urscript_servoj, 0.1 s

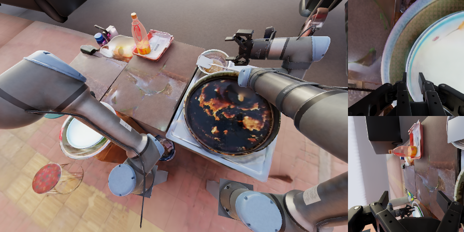R joints -85 -112 -105 1 150 59, 627 -99 331, 33 89 -30, -15 -27 -95, 88. L joints -26 -124 -80 -246 269 -21, 335 635 92, -2 -1 -100, -99 11 2, 24. Camera 76 -1 759, 39 16 -91, 19 -98 -10
servoj([-1.4842, -1.9579, -1.8320, 0.0105, 2.6124, 1.0381]) # right
rq_move(0) # right
servoj([-0.4608, -2.1724, -1.4011, -4.2952, 4.6999, -0.3675]) # left
rq_move(184) # left

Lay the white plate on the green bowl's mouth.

servoj([-0.4527, -2.1502, -1.3780, -4.3390, 4.6989, -0.3599]) # left
rq_move(186) # left
